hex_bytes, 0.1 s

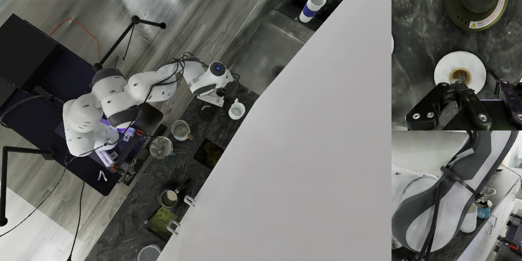R 82 1312 421, -1 100 0, -93 0 36, 42. Camera 1327, -1 99 16, 100 1 0

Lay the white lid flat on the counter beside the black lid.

82D7F874C7FD8027DE851
